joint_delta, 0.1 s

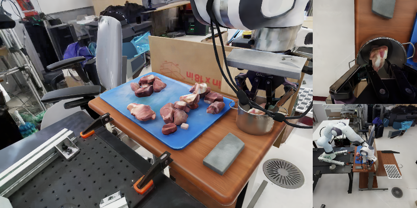R joints -16 39 -3 -101 1 142 -24, 627 -206 47, 0 0 -100, -9 100 0, 30. Camera 169 -349 358, 52 66 -54, 73 -67 -11

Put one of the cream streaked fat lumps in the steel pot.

R499496500496501499500470
